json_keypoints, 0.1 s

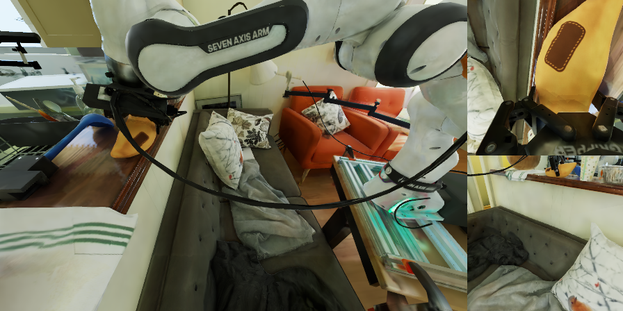R 853 161 762, 37 -12 -92, 83 49 27, 88. Camera 484 483 992, 18 -76 -62, -97 -25 3
{"arm": {"points": [808.8, 175.9, 871.9, 808.6, 134.3, 747.0, 898.3, 187.5, 776.1]}}

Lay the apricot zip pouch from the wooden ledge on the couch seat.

{"arm": {"points": [806.7, 176.3, 872.0, 806.1, 135.6, 746.8, 895.5, 189.2, 775.7]}}
